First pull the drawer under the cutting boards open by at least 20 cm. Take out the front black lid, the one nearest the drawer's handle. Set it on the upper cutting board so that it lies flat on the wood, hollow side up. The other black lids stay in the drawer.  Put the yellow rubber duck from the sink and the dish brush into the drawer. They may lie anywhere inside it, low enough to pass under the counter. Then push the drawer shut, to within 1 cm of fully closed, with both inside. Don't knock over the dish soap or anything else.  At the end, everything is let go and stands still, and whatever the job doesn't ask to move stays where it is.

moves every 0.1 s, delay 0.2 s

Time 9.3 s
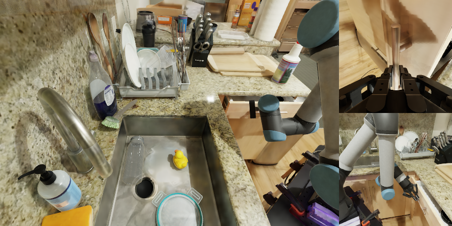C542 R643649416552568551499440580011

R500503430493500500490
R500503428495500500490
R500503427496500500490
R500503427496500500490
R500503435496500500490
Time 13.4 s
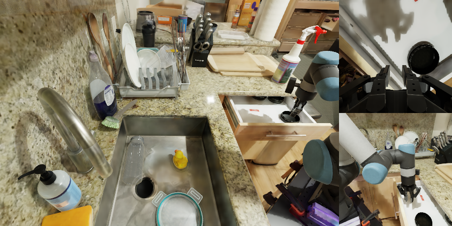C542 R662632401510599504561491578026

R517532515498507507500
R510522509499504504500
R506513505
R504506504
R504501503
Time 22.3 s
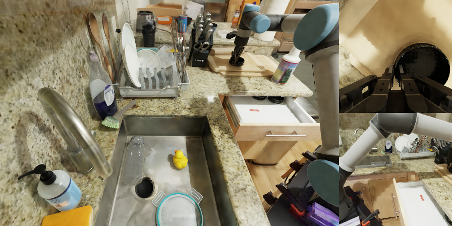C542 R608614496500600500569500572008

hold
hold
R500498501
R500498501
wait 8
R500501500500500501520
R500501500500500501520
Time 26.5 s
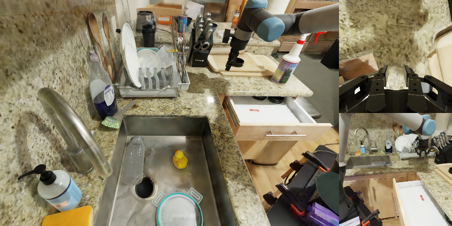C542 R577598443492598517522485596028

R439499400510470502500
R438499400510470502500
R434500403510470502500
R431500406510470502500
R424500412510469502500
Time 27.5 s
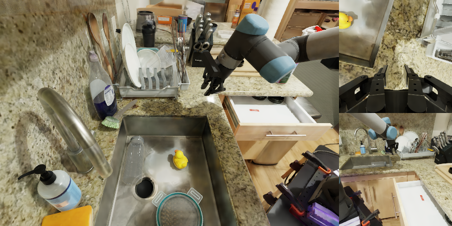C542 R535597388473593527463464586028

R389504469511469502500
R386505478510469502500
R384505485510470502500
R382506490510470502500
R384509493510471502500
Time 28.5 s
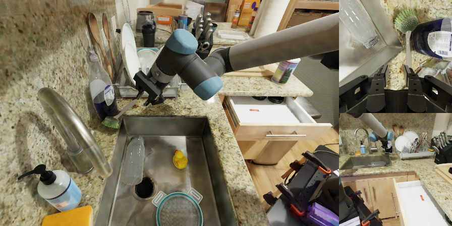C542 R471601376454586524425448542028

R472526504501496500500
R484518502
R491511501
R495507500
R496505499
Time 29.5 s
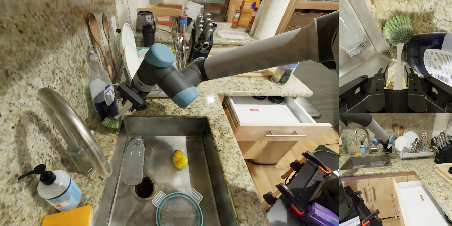C542 R459610377452585522423447536028

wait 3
R497505502
R493510504500501500500
R485520508500502500494
R479528511500503501494
R478530511500503501494
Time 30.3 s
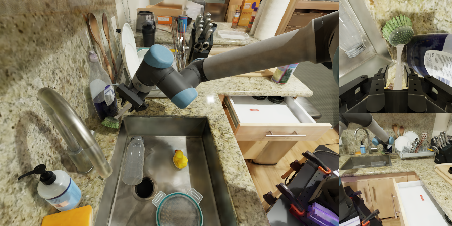C542 R458611378452585522423448536028

R480529510
R484525509
R487522507
R491516506
R494510504
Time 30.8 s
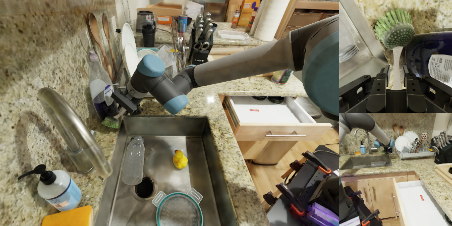C542 R452619380452585523424447538022

R497506503
R499503502
R500502501
hold
hold
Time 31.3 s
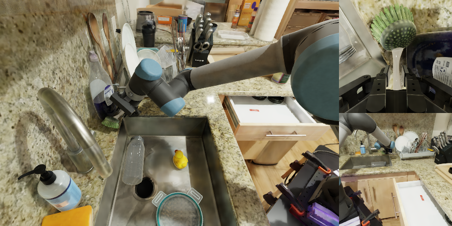C542 R451622381452585523424447538022

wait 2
R500500500500500499478
R500500500500500499478
R500500500500500499478
hold
R500500499500500500489
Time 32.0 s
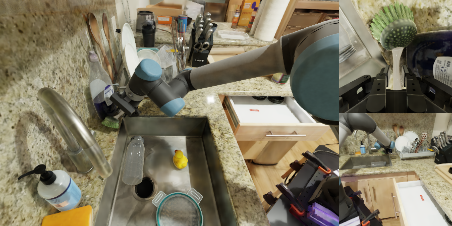C542 R451622381453585524424447538011

R500500499500500500490
R500500499500500500490
R500500500500500500490
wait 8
R503497495
R506494490
R514487475
R522479463
R529471451
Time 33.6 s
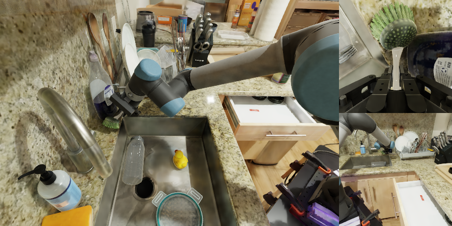C542 R452622380453585523424448538010

R535466444
R546464447499503500490
R556464451499506500490
R574467467497511499490
R589470481496515498490
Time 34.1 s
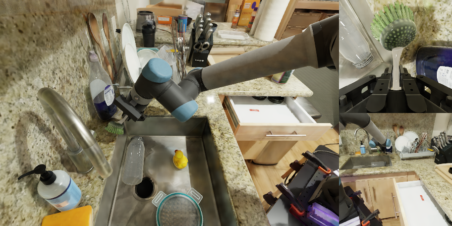C542 R462614366454586523424448540010

R601473494495518497490
R609476503494521496490
R613480510493522495490
R616483513493522495490
R617487517493522495490
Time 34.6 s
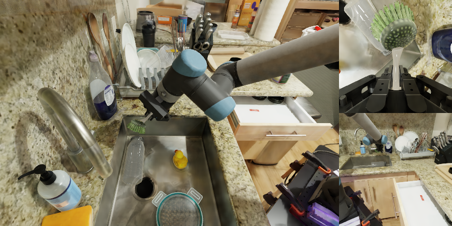C542 R490606362461588526431453555010

R617490520493522495490
R617495523494522495490
R616498525494521495490
R616502527494521496490
R615505528494521496490
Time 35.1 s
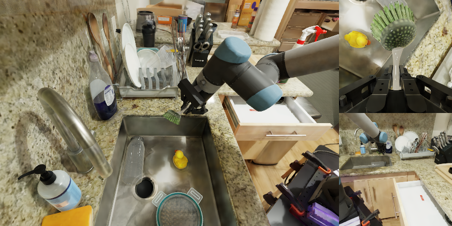C542 R525603369472592528443461572010

R614507529494520496490
R614508530494520496490
R613509530494520496490
R613509531494519496490
R613509530493519496490
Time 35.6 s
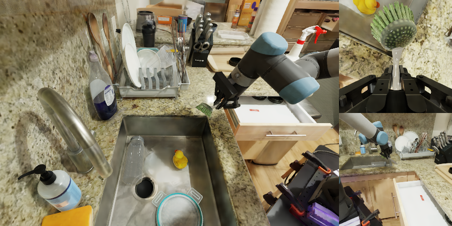C542 R559605379483595527458468585010

R613509530493519496490
R613509530493519496490
R613510530494520496490
R613510530494520496490
R613510530494520496490
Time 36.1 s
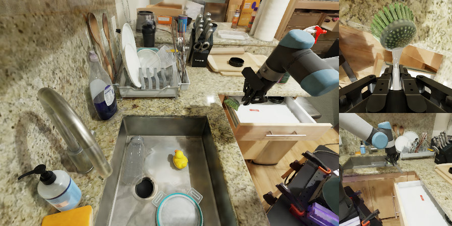C542 R593608390492597522475476594010

R613510530494520496490
R614509530494519495490
R613511530494519495490
R612512530494519495490
R600524527495517496490
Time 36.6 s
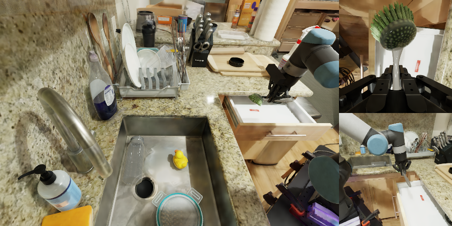C542 R626611400501599517494483598010

R588535524495515497490
R565557518497511498490
R545576512498508498490
R527584507499504499490
R515587503
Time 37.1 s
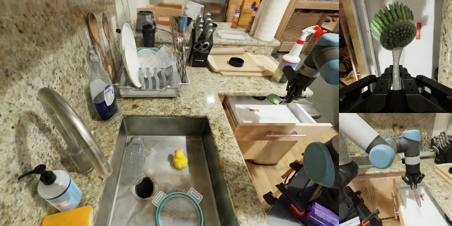C542 R652622408507599511509488599010

R508574500
R504560499
R502545499
R501534499
R501522499
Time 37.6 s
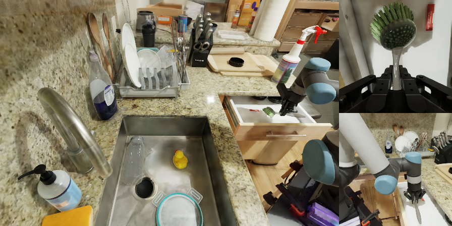C542 R656645409507599511511488599010

R501513499
R501507499
R500503499
hold
hold
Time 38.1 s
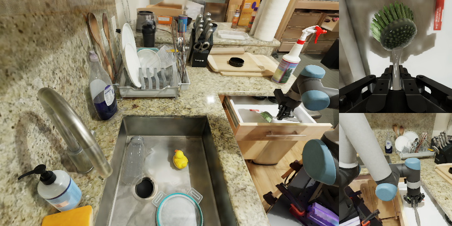C542 R656650408507599511511488599010

hold
hold
R500500500500500500520
R501500500500500500520
R501500500500500500520
R501500500500500500520
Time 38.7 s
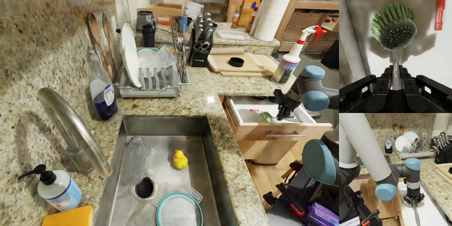C542 R656650408507599511511488599010

R500500500500500500514
hold
hold
hold
hold
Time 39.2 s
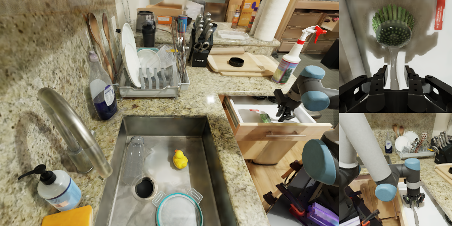C542 R656650408507599511511488599030

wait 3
R500494500
R500488500
R500469500500498500500
R500452501500496500500
R499430501500494499500
R497413500500492499500
R486410496499487499500
R474412491499483499500
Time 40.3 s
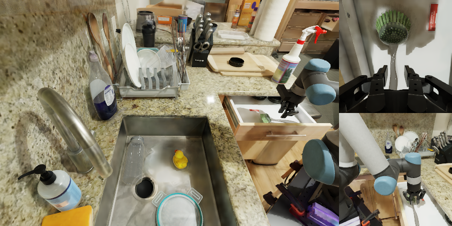C542 R656638408507599510507489599030

R453429482499475499500
R435445475498470499500
R418463469498464499507
R407476465498461499507
R400484462498459499510
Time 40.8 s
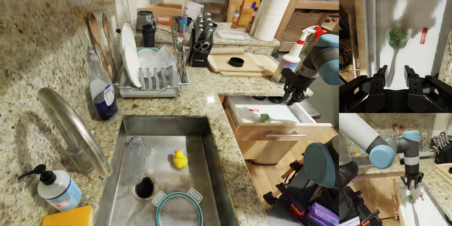C542 R644616403506599510485491598030

R397490460497458499510
R395493458497458499508
R395494457497458499506
R394494457497458499507
R394494458498458499506
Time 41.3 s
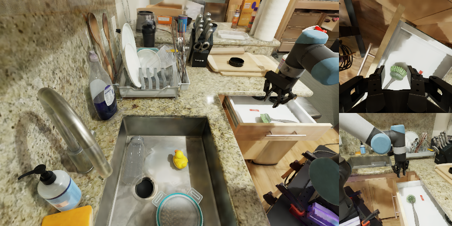C542 R613613392503600509445494583040

R394494458497457499506
R394495458497457499506
R394495458497457499506
R393495458497457499506
R393495458497458499507
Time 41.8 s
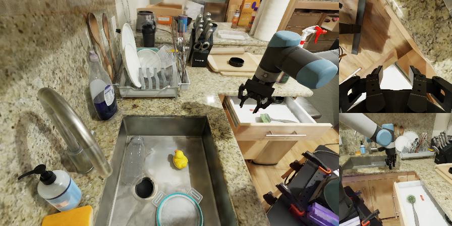C542 R582611379501600507415497552047

R393495457497458499506
R393495457497458499507
R393495457497457499506
R393498457497458499507
R394500458497458499506
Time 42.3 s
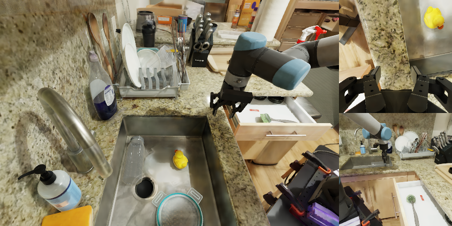C542 R551610366500600504401499511054

R405513462498462499506
R415525466498466499505
R435548473498474499500
R452567480499481500500
R470577487499488500500
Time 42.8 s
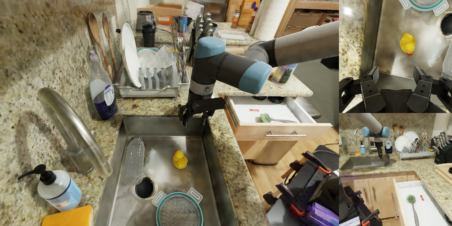C542 R522614355500600501404500471061

R482580493500493500500
R491568496500496500500
R496554497
R498536498
R499521499
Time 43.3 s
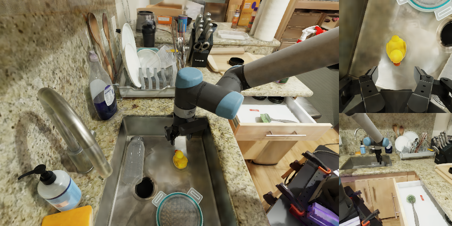C542 R515635352500600501408500462062

R500512499
R500506499
R500503499
hold
hold
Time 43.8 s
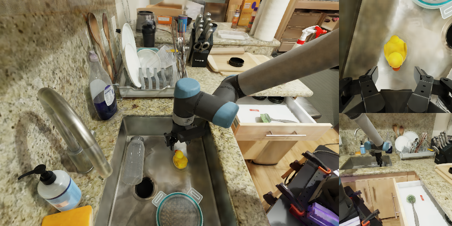C542 R515640351500600501408500461062

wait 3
R501504500
R501509499
R502520498
R503529497499500500500
R502534498
R502536498
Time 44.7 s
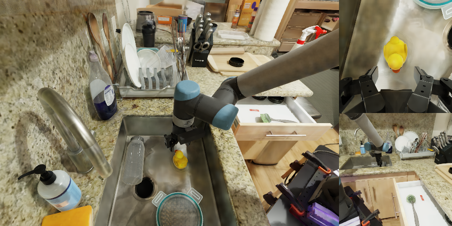C542 R515644351500600501408501461062

R501533499
R500529500
R500520500500501501460
R500513501500501501460
R500507501500501501460
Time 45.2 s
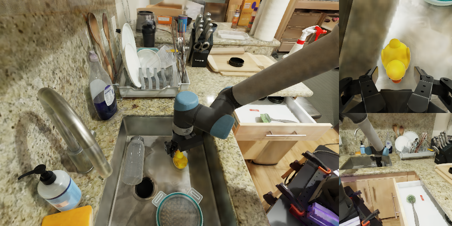C542 R515654350500600500408500461062

R500503501
R500501501499501500460
R500500501499501500464
R500500500499500500476
R500500500500500500476
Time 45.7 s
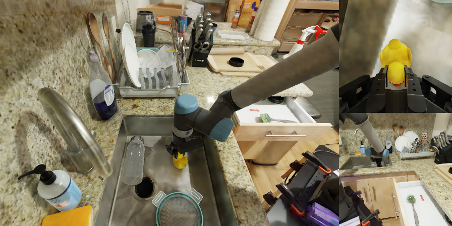C542 R515655350500600500408500461024

R500500500500500500476
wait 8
R500494500
R500488500
R500469500
R500451500
R499427501
R499409501
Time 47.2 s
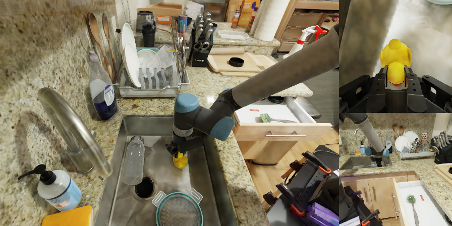C542 R516652350500600500408500461024

R499396501
R499388501
R507394506500501500490
R514402510
R533423520500504500490
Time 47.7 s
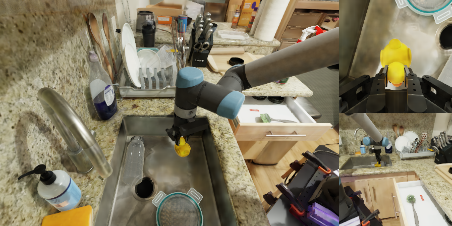C542 R516625350500600499408500461024

R549442529500506501490
R567462540501508501490
R580478547501509501490
R590488552501510501490
R595494554500510500490
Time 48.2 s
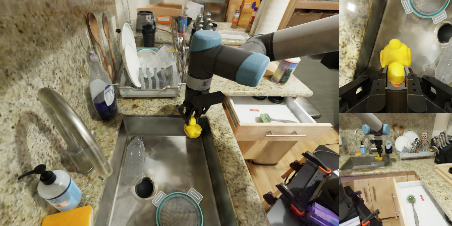C542 R528606358500600499406500466024

R598497555500510500490
R599499556500510500490
R600500556500511500490
R600500557501511500490
R600500557501511500490
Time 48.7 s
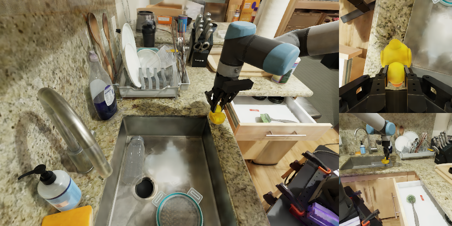C542 R557606376500600499403500476024

R600500557501511500490
R600500556501511500490
R600500556501511500490
R598504555501510500490
R595508553501510500490
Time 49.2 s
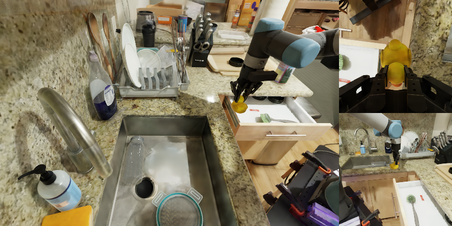C542 R586606393500600499401500488024

R582524545500509500490
R569540538500507500490
R549563526500505500490
R532581517500503500490
R519587510
